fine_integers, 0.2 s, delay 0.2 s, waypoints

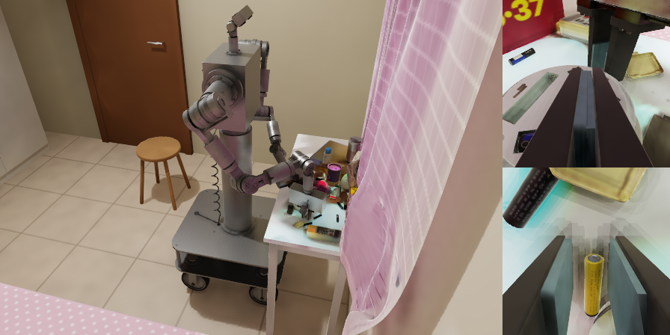R 397 -228 22, 3 12 -99, -95 30 0, 18. L 354 -139 68, 58 -75 -30, -79 -61 -1, 0. Base. Camera 459 -1511 1138, -20 80 -56, 97 24 0
39702,-22817,2249,-17970,24493,1219,1764,35438,-13876,6843,19615,-9776,14412,0,0,0,0

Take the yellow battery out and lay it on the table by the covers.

39704,-22814,1992,-17949,24514,1222,1800,35268,-13768,6495,19853,-9794,14079,0,-26,-1,-3
